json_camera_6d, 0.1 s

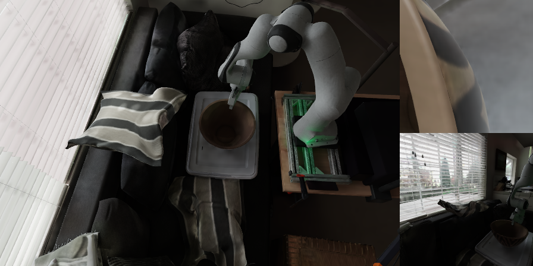R 190 -165 1482, -18 82 55, 32 -48 82, 59. Camera 1547, -1 -45 -89
{"arm": {"position": [0.190, -0.165, 1.482], "rotation": [-0.928, -0.327, 0.176, 0.324, -0.478, 0.817], "gripper": 0.059}}

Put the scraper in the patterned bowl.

{"arm": {"position": [0.189, -0.168, 1.482], "rotation": [-0.928, -0.328, 0.177, 0.326, -0.484, 0.812], "gripper": 0.069}}
